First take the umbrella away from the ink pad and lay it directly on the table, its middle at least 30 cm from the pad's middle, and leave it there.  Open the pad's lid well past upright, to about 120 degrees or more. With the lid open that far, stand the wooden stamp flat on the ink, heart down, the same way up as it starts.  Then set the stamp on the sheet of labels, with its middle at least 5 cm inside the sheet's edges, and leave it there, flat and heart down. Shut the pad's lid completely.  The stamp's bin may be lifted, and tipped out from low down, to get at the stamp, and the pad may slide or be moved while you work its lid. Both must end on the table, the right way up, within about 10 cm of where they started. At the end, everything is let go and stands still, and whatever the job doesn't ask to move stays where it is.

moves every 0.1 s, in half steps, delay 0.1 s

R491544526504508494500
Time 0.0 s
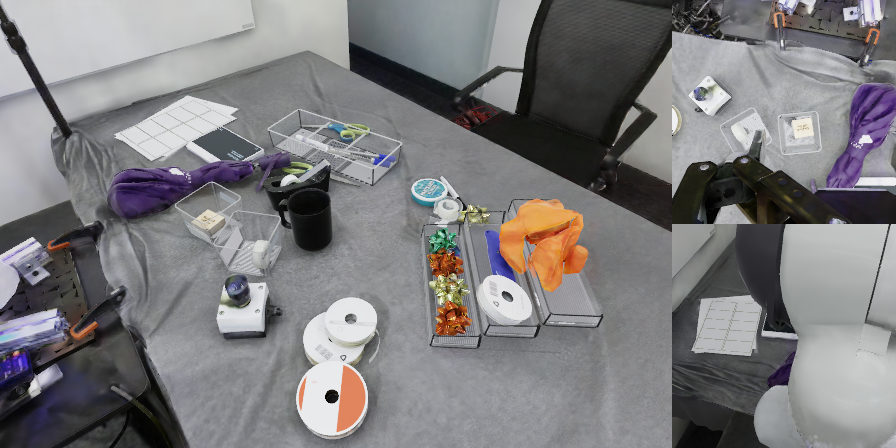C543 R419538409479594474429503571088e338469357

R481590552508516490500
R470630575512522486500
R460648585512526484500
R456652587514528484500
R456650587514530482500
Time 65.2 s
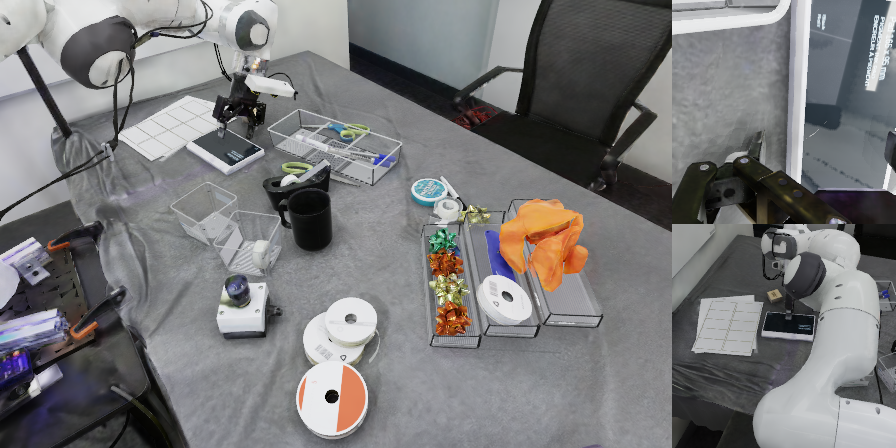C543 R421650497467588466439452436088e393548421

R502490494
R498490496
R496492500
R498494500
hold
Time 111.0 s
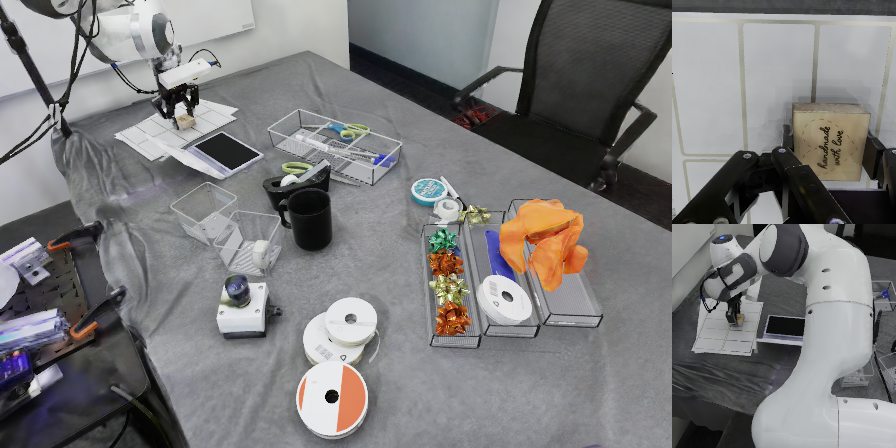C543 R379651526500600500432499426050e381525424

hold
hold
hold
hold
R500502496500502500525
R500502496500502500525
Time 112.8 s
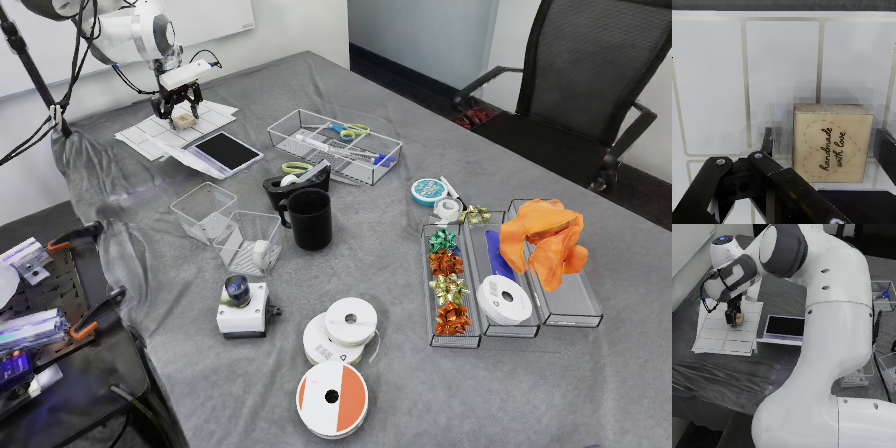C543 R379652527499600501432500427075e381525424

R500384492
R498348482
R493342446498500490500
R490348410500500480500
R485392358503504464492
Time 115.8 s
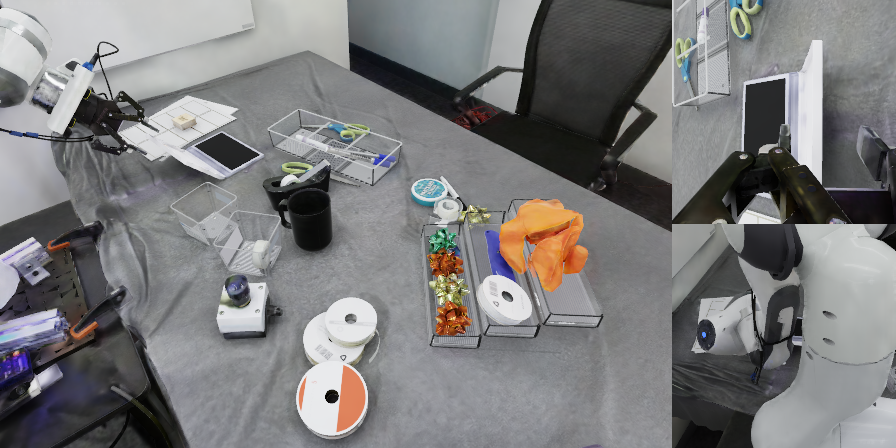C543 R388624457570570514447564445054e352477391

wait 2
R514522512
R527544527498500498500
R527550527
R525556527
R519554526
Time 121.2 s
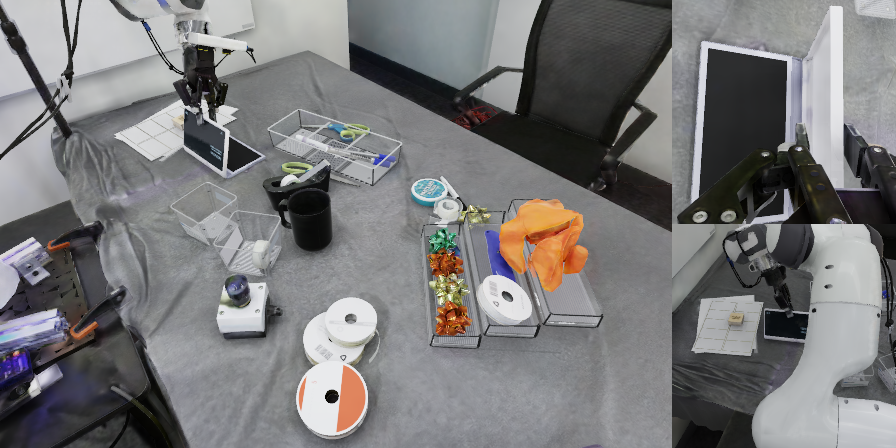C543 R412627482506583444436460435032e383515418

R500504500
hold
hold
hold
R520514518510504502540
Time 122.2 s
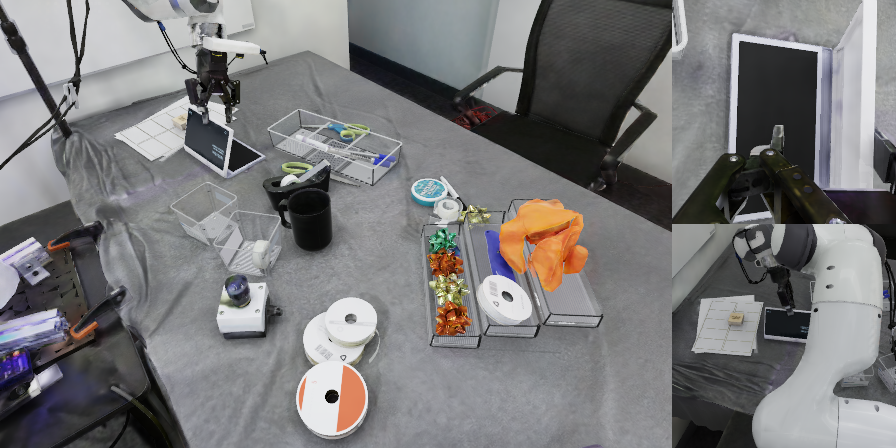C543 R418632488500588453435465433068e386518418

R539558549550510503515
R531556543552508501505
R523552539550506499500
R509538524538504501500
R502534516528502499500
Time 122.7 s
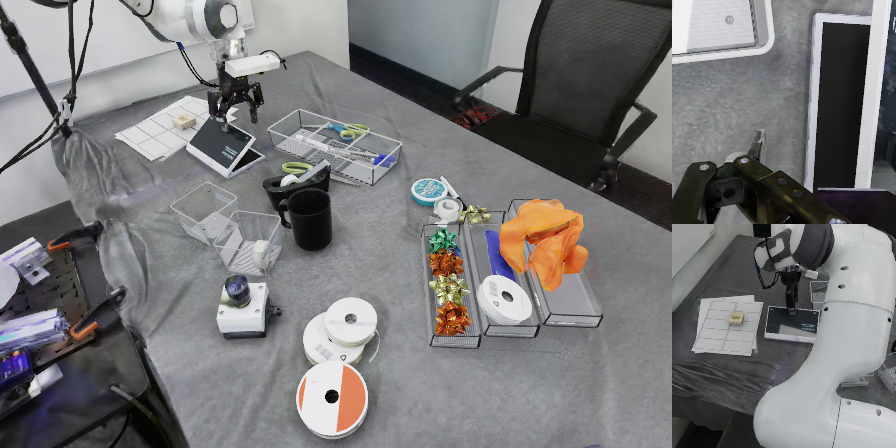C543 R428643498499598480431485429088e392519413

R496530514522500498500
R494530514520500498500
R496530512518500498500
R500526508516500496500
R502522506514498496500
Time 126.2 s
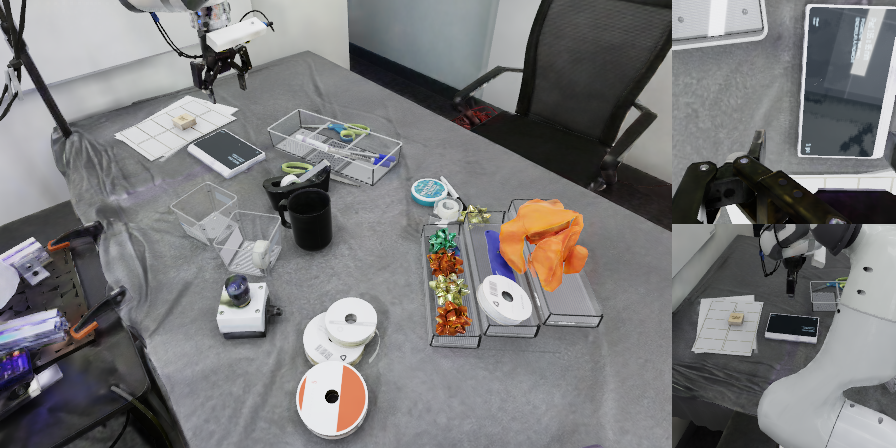C543 R424620497500600500430500428088e390499397

R498494496
hold
hold
R500504504
R502502504
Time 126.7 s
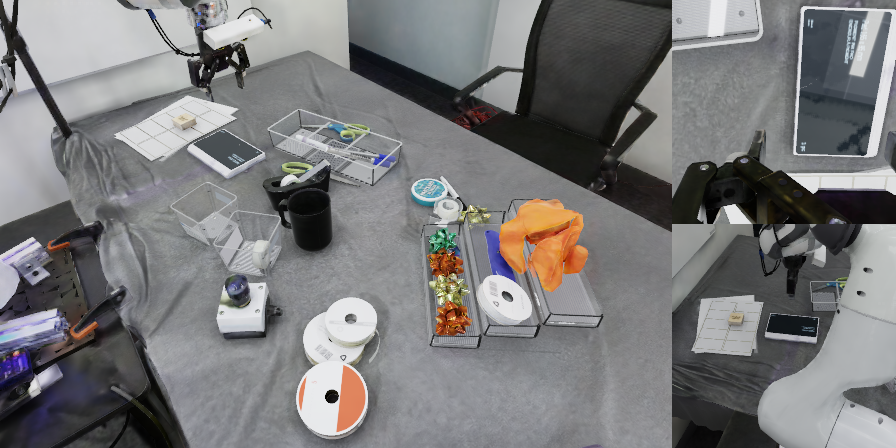C543 R424618496500600500431500428088e389497396

R502502504
R502502504
R502502504
R502502504
R502502504
R502502504
R502502504
R502502504
R502502504
R502502504
R500504504
R500504504
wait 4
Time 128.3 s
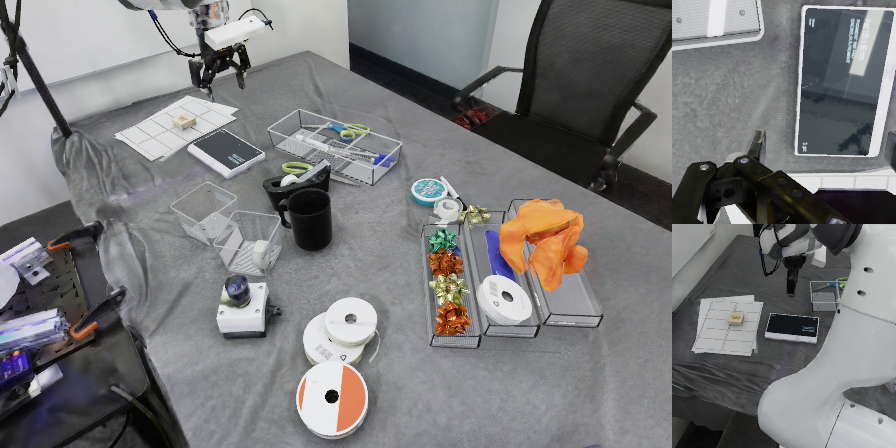C543 R424619496499600500430500428088e389498396

hold
hold
hold
hold
hold
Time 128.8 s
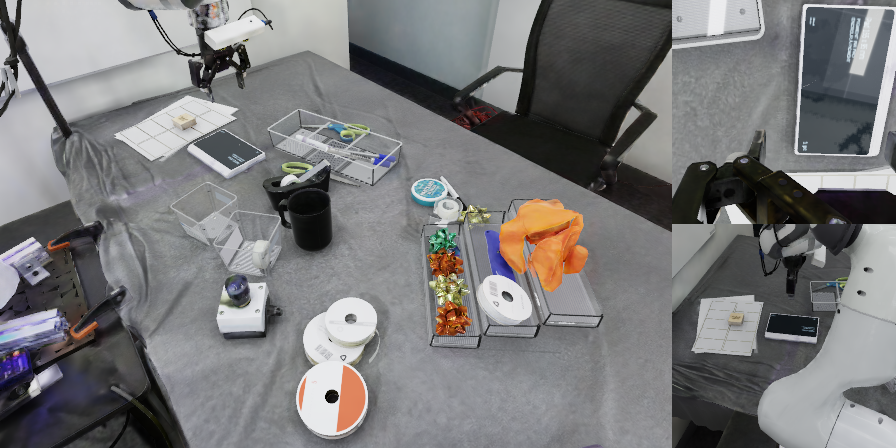C543 R424619496499600500430500428088e389498397

hold
hold
hold
hold
hold
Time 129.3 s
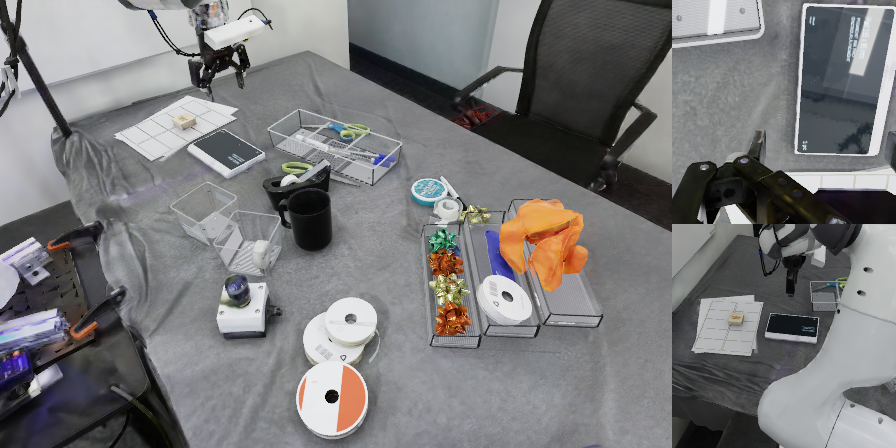C543 R424619496499600500431500428088e389498397

done
